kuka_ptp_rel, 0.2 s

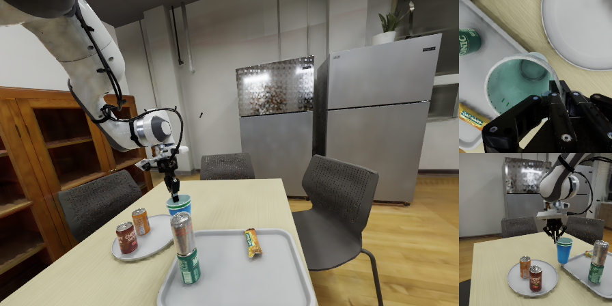R joints 10 31 2 -106 -9 130 54, 600 111 171, -10 -11 -99, 60 79 -15, 7. Camera 87 -302 482, 92 30 -24, 29 -95 -10

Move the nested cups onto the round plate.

PTP_REL {A1 1.50, A2 0.91, A3 0.18, A4 1.27, A5 0.28, A6 -0.31, A7 2.70}
GRIP(7.7)
